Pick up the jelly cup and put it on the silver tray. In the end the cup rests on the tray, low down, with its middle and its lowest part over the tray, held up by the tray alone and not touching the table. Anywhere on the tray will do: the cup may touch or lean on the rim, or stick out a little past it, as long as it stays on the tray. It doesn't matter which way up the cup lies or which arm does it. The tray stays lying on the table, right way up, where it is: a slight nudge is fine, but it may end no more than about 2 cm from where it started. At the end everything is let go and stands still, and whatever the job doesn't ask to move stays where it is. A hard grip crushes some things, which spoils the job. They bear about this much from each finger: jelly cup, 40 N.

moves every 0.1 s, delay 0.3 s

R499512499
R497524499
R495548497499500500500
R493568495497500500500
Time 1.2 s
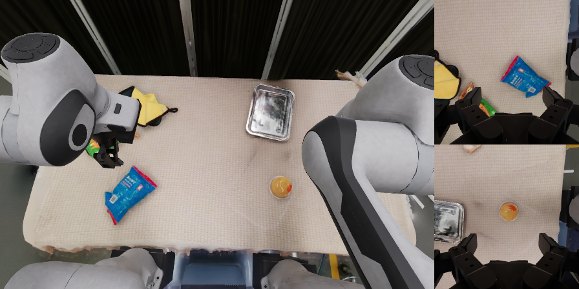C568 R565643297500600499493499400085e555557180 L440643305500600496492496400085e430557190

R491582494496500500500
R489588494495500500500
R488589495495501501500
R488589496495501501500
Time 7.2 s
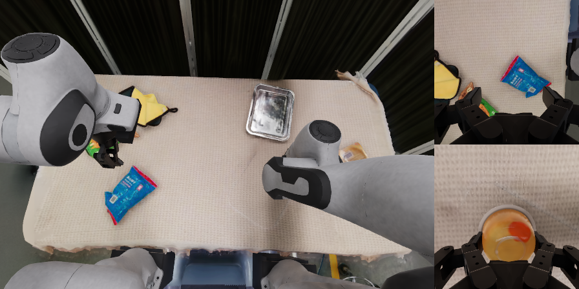C568 R560702299500600493492493401063e558550231 L440643305500600496492496400085e430557190

R501501498
R501502498
hold
hold
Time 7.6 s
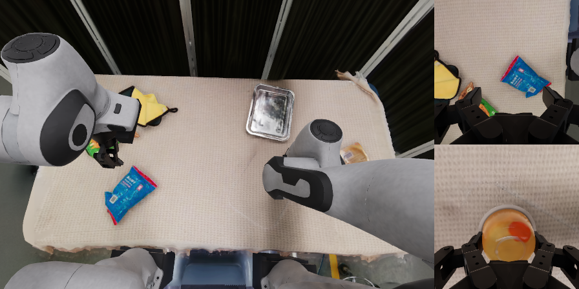C568 R560701299500600493492493401063e558550230 L440643305500600496492496400085e430557190

hold
hold
hold
hold
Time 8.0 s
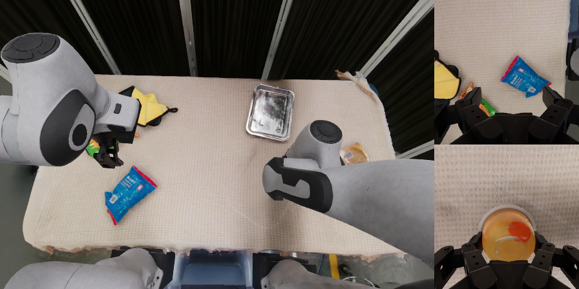C568 R560701299500600493492493401063e558550230 L440643305500600496492496400085e430557190

hold
R500500510
R500500519
R499500536
R498502551
R497505567
R496509578
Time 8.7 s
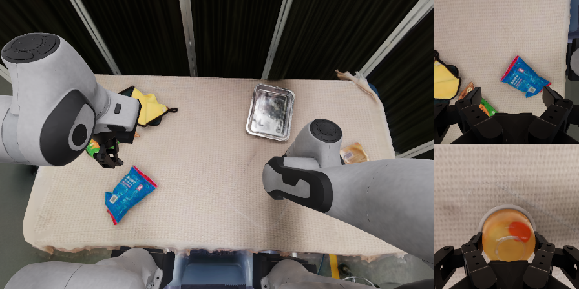C568 R560700302500600494492494400063e558550232 L440643305500600496492496400085e430557190

R495512585496501500490
R494515588496501500490
R494517589496502500490
R494518589496502500490
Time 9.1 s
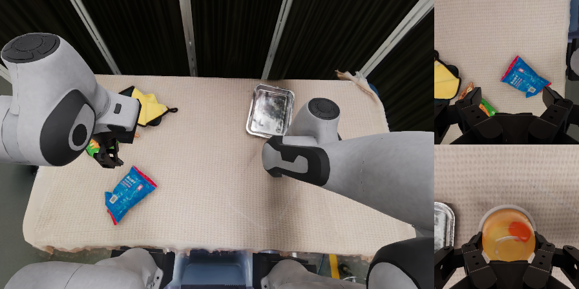C568 R560698320500600496494496400063e559553241 L440643305500600496492496400085e430557190

R494519589496502500490
R495520589497502500490
R495521584497503500490
R496522578497503500490
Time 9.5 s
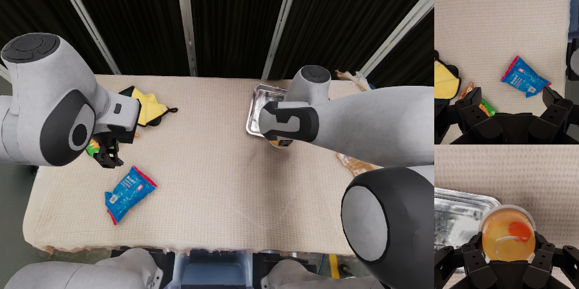C568 R559699344500600496495496400063e560561257 L440643305500600496492496400085e430557190

R496523566497503499490
R497524557497503499490
R497525544497502499490
R498526534497502499490
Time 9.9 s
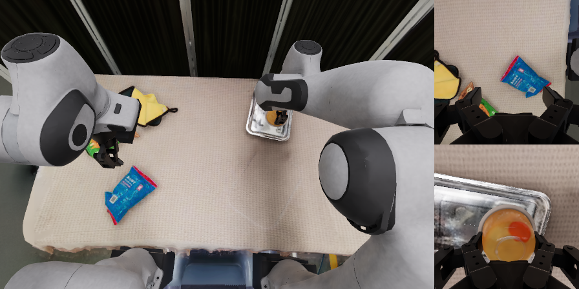C568 R558702365499600495495495400063e560571271 L440643305500600496492496400085e430557190

R499526523498503499490
R500525515498503499490
R500522509498503500490
R500518507
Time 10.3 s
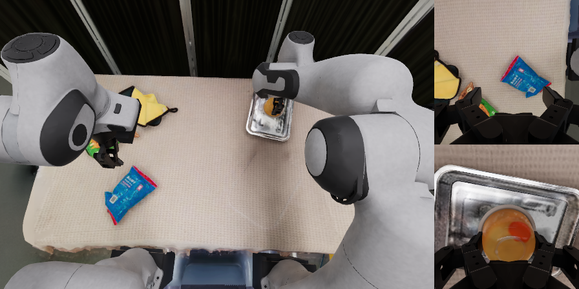C568 R558708375499600494495494400063e560579279 L440643305500600496492496400085e430557190

R500515507
R500512507
R500509507
R500508506
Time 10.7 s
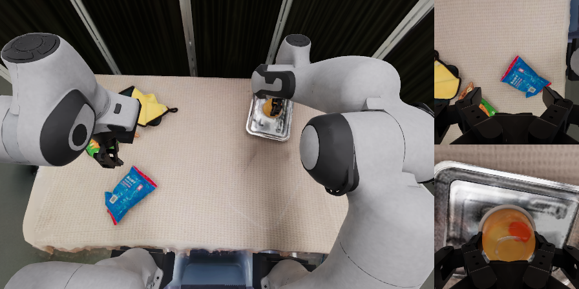C568 R558712376499600493495493400063e560583282 L440643305500600496492496400085e430557190

R500507506
R500506506
R499506505
R499505504
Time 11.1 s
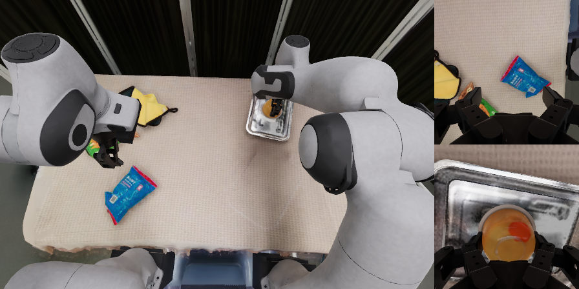C568 R558713376499600493494493400063e560584283 L440643305500600496492496400085e430557190

R499503502
hold
hold
hold
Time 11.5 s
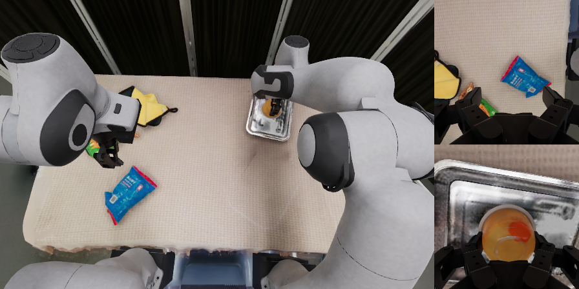C568 R558715377499600493492493401063e560585284 L440643305500600496492496400085e430557190

R499499498
R500499498
R500499498
R500499498
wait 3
R500499499500500500522
R500499499500500500522
R500499499500500500522
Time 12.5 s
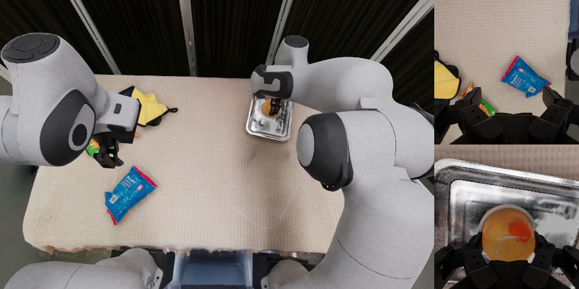C568 R558715378499600493492493401063e560586284 L440643305500600496492496400085e430557190

R500499499500500500515
R500499499500500500506
hold
hold
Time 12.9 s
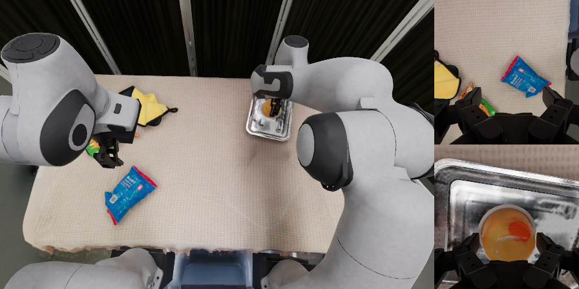C568 R558715378499600493492493401085e560585284 L440643305500600496492496400085e430557190

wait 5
R500489499
R500478499
R500460499
R500446499
R500438498
R500437497
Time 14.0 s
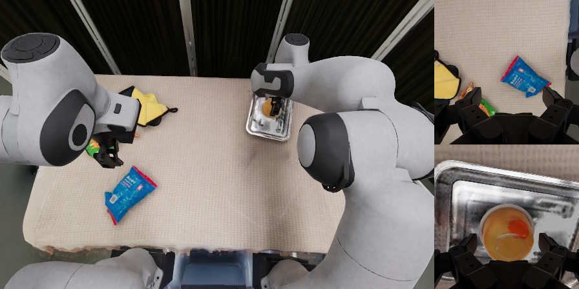C568 R558711378499600493492493401085e560583282 L440643305500600496492496400085e430557190

R499456496
R498477495
R498496495
R498506495
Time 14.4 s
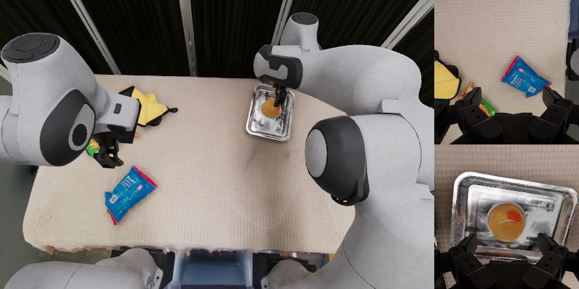C568 R558692379500600493492493401085e559577277 L440643305500600496492496400085e430557190

R498508496
R498506499
R498504501
R498503503
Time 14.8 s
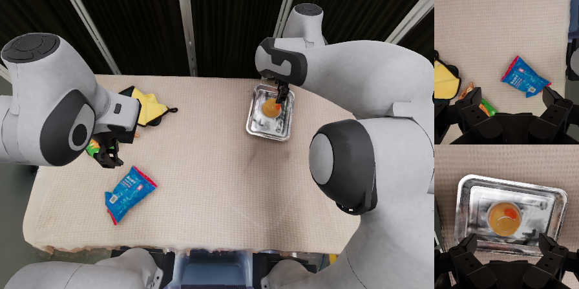C568 R558690377500600492492492401085e559574275 L440643305500600496492496400085e430557190

R498502504
R499502504
R499502503
R499502502
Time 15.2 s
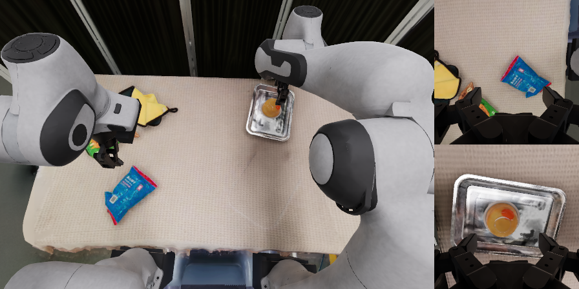C568 R558690377500600492492492401085e559574275 L440643305500600496492496400085e430557190

R500502501
hold
hold
hold
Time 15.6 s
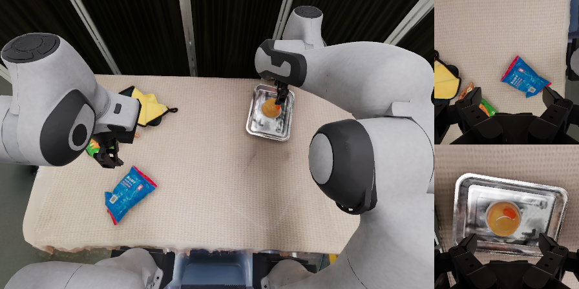C568 R558691377500600493492493401085e559574275 L440643305500600496492496400085e430557190

hold
hold
hold
hold
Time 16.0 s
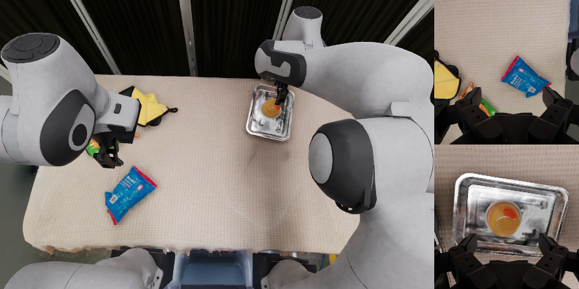C568 R558691377500600493492493401085e559574275 L440643305500600496492496400085e430557190

hold
hold
hold
hold
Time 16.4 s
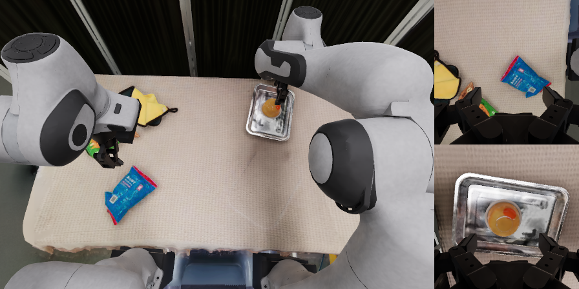C568 R558691377499600493492493401085e559574275 L440643305500600496492496400085e430557190

hold
hold
hold
hold
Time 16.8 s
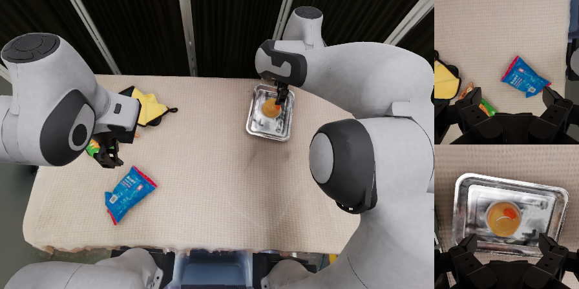C568 R558691377499600493492493401085e560574275 L440643305500600496492496400085e430557190

done
